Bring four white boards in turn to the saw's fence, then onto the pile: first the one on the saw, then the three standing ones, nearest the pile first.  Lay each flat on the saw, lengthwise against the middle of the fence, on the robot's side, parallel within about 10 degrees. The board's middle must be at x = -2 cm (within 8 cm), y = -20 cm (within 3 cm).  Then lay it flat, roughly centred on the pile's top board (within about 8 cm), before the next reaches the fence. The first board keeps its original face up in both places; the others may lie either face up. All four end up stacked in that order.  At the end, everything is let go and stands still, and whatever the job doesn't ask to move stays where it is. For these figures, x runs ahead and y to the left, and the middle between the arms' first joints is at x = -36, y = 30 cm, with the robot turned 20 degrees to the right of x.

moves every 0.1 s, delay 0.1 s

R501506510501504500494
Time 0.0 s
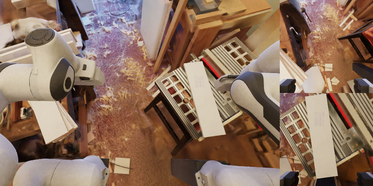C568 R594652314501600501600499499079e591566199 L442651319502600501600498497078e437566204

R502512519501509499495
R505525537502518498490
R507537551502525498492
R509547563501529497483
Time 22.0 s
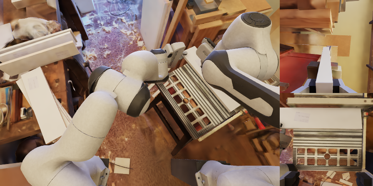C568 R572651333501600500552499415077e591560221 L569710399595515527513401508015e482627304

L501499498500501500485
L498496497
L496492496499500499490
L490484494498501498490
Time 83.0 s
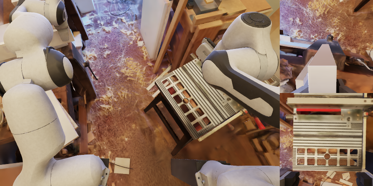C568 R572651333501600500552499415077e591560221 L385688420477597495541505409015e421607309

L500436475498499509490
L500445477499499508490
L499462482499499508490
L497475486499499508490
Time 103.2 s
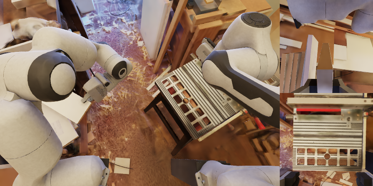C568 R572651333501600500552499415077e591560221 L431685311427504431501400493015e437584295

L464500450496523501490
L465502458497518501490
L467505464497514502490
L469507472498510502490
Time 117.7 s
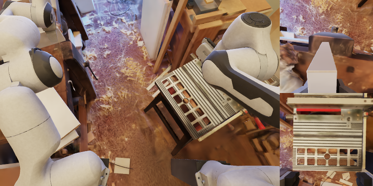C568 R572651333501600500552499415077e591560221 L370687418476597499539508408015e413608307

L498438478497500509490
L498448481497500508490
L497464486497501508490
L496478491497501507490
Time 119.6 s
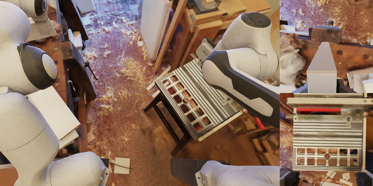C568 R572651333501600500552499415077e591560221 L370666411468595495539508408015e417594300

L500502502
L500500502
L500499502
L500499502
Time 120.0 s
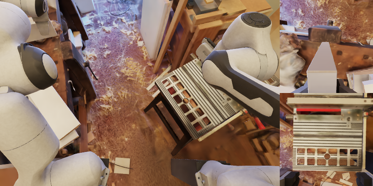C568 R572651333501600500552499415077e591560221 L370667411468595495539508408015e418594300

L500499502
L506499499499499498490
L513498496497498497490
L527498489493496494490
L541497483489493491490
L555496477486491487490
L564495474484489484490
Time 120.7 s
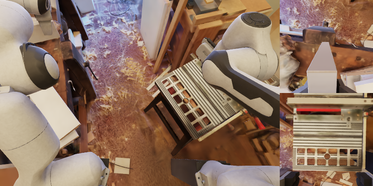C568 R572651333501600500552499415077e591560221 L376667408471595486542500409015e419594301

L569494470483488482490
L571493469482487482490
L571494468481487482490
L572494468481487481490
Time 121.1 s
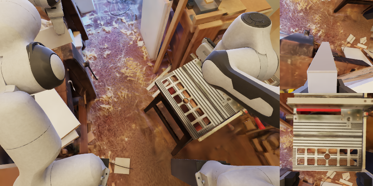C568 R572651333501600500552499415077e591560221 L396666400487594467551478417015e423594302

L572495468481487481490
L573496469481487481490
L573497470480486481490
L574497471480486481490
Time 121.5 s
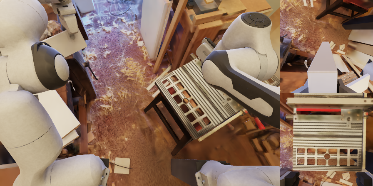C568 R572651333501600500552499415077e591560221 L416664391506586450556456430015e426595303

L575498475481485481490
L575498478481484480490
L576500482483483480490
L576502485483482480490
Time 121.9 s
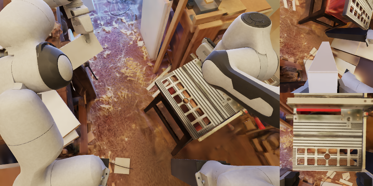C568 R572651333501600500552499415077e591560221 L437665385526574439556436447015e427597304

L577505490485481480490
L578506493485480479490
L579508499487478479490
L579509503488477480490
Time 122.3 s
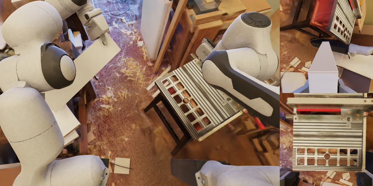C568 R572651333501600500552499415077e591560221 L458668384548561437551422464015e428599306

L579510505488476480490
L579510506488476480490
L579509507488475481490
L578509508488475482490
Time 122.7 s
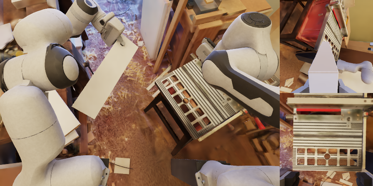C568 R572651333501600500552499415077e591560221 L479674387569547445543412479015e430602308

L577509508489474483490
L575508508490474484490
L573509508491474486490
L572510508491474487490
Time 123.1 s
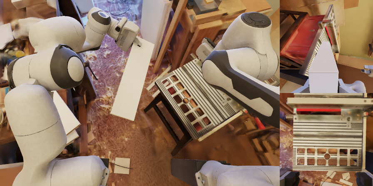C568 R572651333501600500552499415077e591560221 L502680390585535460534406491015e433604309

L570511507492473489490
L569513507494473490490
L567514507495473491490
L566515507495473491490
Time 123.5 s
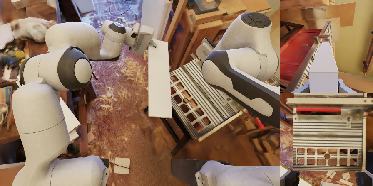C568 R572651333501600500552499415077e591560221 L523686394594528481529404500015e439606310

L565516508495473491490
L564517508495473492490
L563518509495474492490
L562519511495475492490
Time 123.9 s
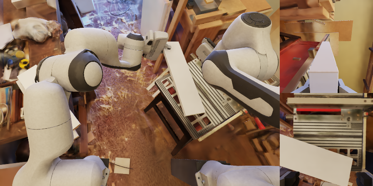C568 R572651333501600500552499415077e591560221 L543693395597525504524403505015e448610312

L558518513495476492490
L554519515495477492490
L546519514496480492490
L540518513496483492490
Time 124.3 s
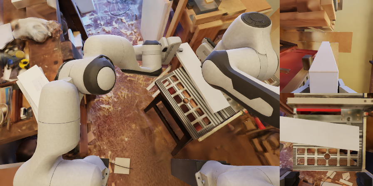C568 R572651333501600500552499415077e591560221 L561699397595522522521403509015e457619313

L532517512496486492490
L527516511496487493490
L521513510496488494490
L518511509496488494490
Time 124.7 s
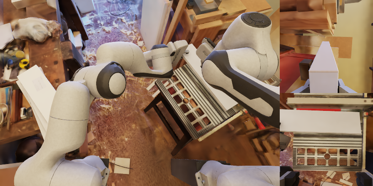C568 R572651333501600500552499415077e591560221 L570706398593519531517402509015e464629313

L515508508496489495490
L512506508496490496490
L509505507497491497490
L507505506498492497490
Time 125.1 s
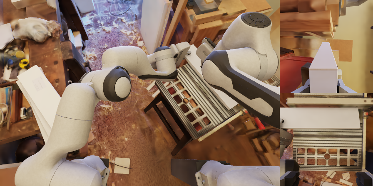C568 R572651333501600500552499415077e591560221 L574709400592518535516402509015e468634313

L506505505498493498490
L505505503498494498490
L504504503498494499490
L504503502498494499490
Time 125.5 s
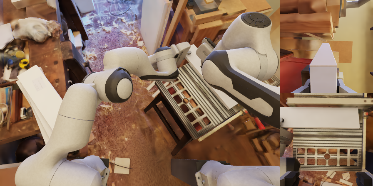C568 R572651333501600500552499415077e591560221 L575710401591517537515402509015e469636312

L504502502498494499540
L504502502498494499540
L504503501498494499540
L503503500498496499518
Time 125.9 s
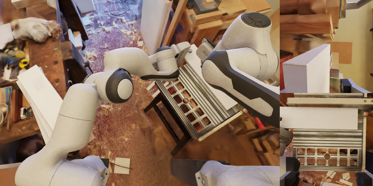C568 R572651333501600500552499415077e591560221 L575710401591517539515402509050e469637312

L501504498498498499500
L501504497
L501504497
L501504497
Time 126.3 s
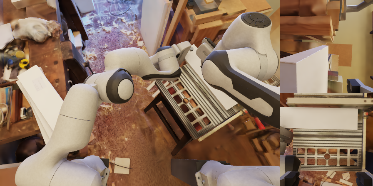C568 R572651333501600500552499415077e591560221 L576710402590517541514402511059e470637312

L498504497500502499500
L494504496500505498500
L488504496501510497500
L481504495502515496500
L478505494501516496500
L476506493500515497500
L481506490498511499500
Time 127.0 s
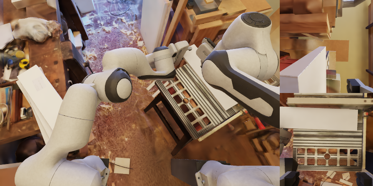C568 R572651333501600500552499415077e591560221 L573709403593512534511401505059e468638313

L487505488497509500500
L491505487497507501500
L493504487497507501500
L493504488497506501500
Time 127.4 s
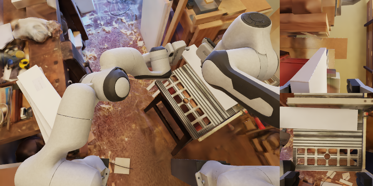C568 R572651333501600500552499415077e591560221 L571710404595510531510401504059e466638314

L492504489497506501500
L492504490497505501500
L493503491497504501500
L496501492498502502500
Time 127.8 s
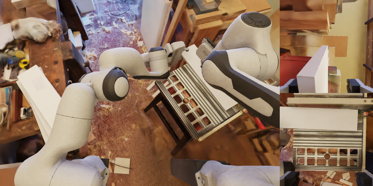C568 R572651333501600500552499415077e591560221 L570711402596510527509401505059e465638314

L499499494
L501498496
L502499499
hold
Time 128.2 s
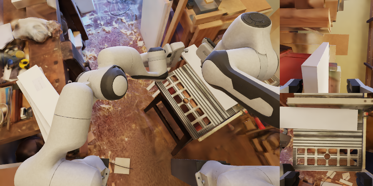C568 R572651333501600500552499415077e591560221 L569710400596512525511401506059e464636314

L500502502
L500503502
L501502502
L501502502
L501501502
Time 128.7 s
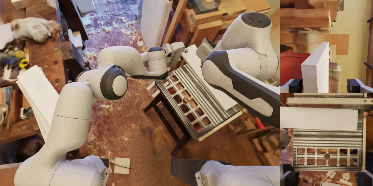C568 R572651333501600500552499415077e591560221 L569710400596512525511401506059e464635314

L502501501
L502501501
L502500501
L502500504499500500500
L502499506
L501498509499501501500
L501498510499502502500
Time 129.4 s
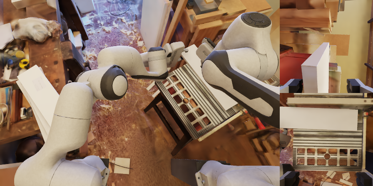C568 R572651333501600500552499415077e591560221 L569710401596513525511401507059e464635314

L501500509499502503500
L501500507500502502500
L501501505
L501502503
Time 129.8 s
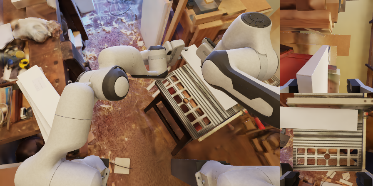C568 R572651333501600500552499415077e591560221 L569709403596514524513401508059e465635314

L501502503500501501460
L501502502500501501460
L502501502501502501460
L503498503501501500478
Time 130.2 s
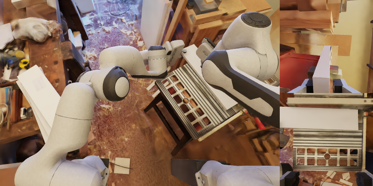C568 R572651333501600500552499415077e591560221 L568710403596516524514401508019e465636314

L503498502500501499484
L503499502500500499484
L503499501500500499484
L500495499
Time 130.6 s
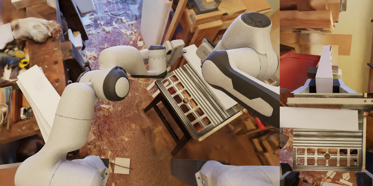C568 R572651333501600500552499415077e591560221 L568710403596516523515401508015e465635314

L497492498499500498490
L491484495498501497490
L484476493497501495490
L476465491497503494490
L469456490498504492490
L468453488498505491490
L470454487498505491490
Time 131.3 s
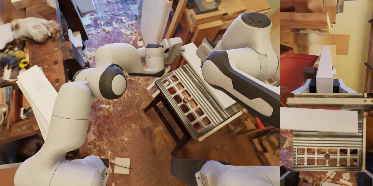C568 R572651333501600500552499415077e591560221 L564706404597514522512401508015e462632314

L479465485498504493490
L487474484497503494490
L493481484497502495490
L496484485498502496490
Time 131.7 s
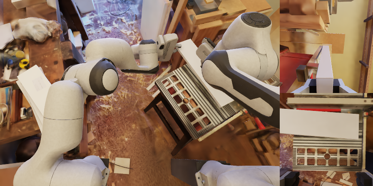C568 R572651333501600500552499415077e591560221 L558699404597510520509401507015e456626315

L496484487498502496490
L495484489498501496490
L494486490498501496490
L495493490498501498490
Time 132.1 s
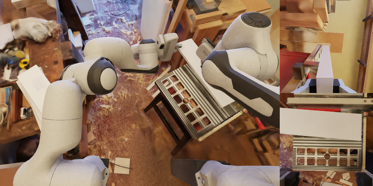C568 R572651333501600500552499415077e591560221 L558696403598508519507401508015e455624315

L498501489
L501507490
L503508493
L503505498
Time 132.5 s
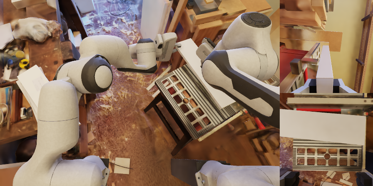C568 R572651333501600500552499415077e591560221 L557694400598508518506401509015e453621315

L502502503
L502499505
L502499506
L502499505
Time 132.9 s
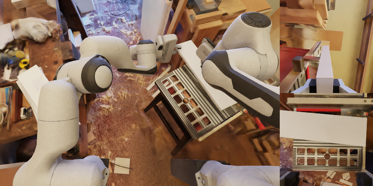C568 R572651333501600500552499415077e591560221 L557695399598508517506401509015e453621315

L502500505
L502500504
L502501503
L502503502
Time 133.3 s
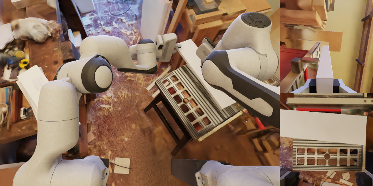C568 R572651333501600500552499415077e591560221 L557694400598507518506401509015e453621315

L502504501
L501504501
L500504501
L499503501
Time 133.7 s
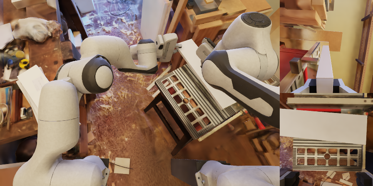C568 R572651333501600500552499415077e591560221 L558695400598507518505401509015e453621315

L499502501
hold
hold
hold
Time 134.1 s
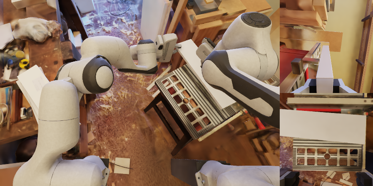C568 R572651333501600500552499415077e591560221 L557695400598507518505401509015e453622315

hold
L494498499500502500490
L488496499500504500490
L477492498500509500490
L467487496500513499490
L454481493499519500490
L444477491498522500490
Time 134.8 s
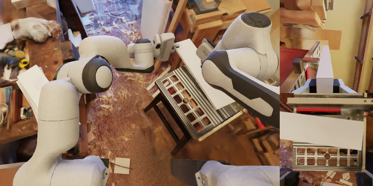C568 R572651333501600500552499415077e591560221 L553695401599505513505400507015e451622315

L436474488497524501490
L432474485497526502490
L431475481497527503490
L432476478497528504490
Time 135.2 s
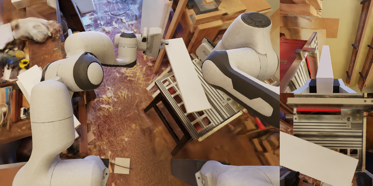C568 R572651333501600500552499415077e591560221 L536688400600503491504400505015e443619315

L434479474498528504490
L435481472498528505490
L436483468498528506490
L436484466498528506490
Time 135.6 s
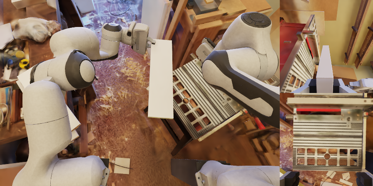C568 R572651333501600500552499415077e591560221 L517681395594504465505400502015e436618315

L436484464498529507490
L435485463498529507490
L435487462498529508490
L436489461498528508490
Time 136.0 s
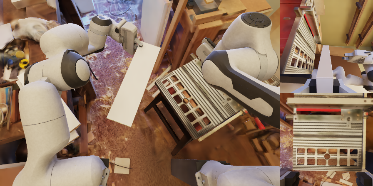C568 R572651333501600500552499415077e591560221 L499676385580507440507400498015e432619315

L437491461499528507490
L438493461500528506490
L439495460500529506490
L440496460500529505490
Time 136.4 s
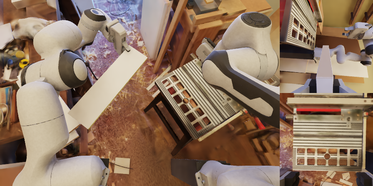C568 R572651333501600500552499415077e591560221 L483672374560510421509401495015e430619315

L443497460500529505490
L445497460500529505490
L447497459500529505490
L449495458500529505490
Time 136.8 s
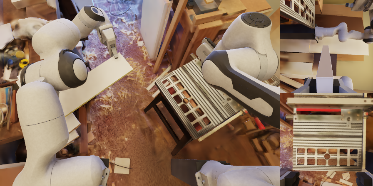C568 R572651333501600500552499415077e591560221 L469672364536511408507401490015e430618315

L451493455499530505490
L451492452499530506490
L451492450498531506490
L451491448498531506490
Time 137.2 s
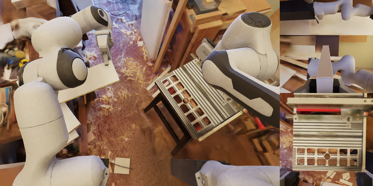C568 R572651333501600500552499415077e591560221 L457673355510514401504401487015e431614313

L451492446497531506490
L451494445498530506490
L452497444498530506490
L452498443498531506490
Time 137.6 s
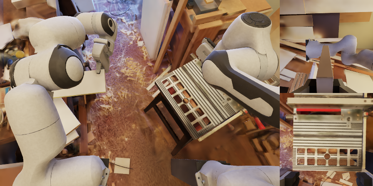C568 R572651333501600500552499415077e591560221 L448674344482512402500401488015e432604309

L453499442497531506490
L454500442497532506490
L455500443497532506490
L455500444498532506490
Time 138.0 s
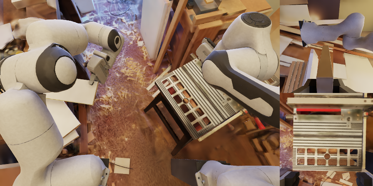C568 R572651333501600500552499415077e591560221 L440677330457508410499400491015e432595303

L455499445498532506490
L455499447498532506490
L455499452498530505490
L456500456498527505490
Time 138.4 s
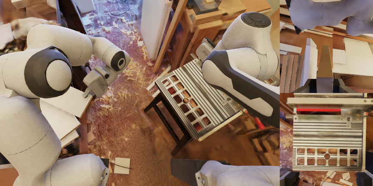C568 R572651333501600500552499415077e591560221 L433682316435504424499400495015e433587298

L459502463499523504490
L461505469499519504490
L464507477499515504490
L466509483500512504490
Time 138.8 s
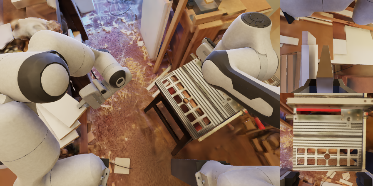C568 R572651333501600500552499415077e591560221 L426686305422502437499400499015e434583294

L470509488501509503490
L473510492501507503490
L478509495501506504490
L481510497501506503490
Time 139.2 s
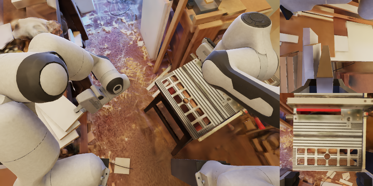C568 R572651333501600500552499415077e591560221 L423690302420502441498400500015e433584294

L483509498500506503490
L484508498500505502490
L484506499500505502490
L485505499500505502490
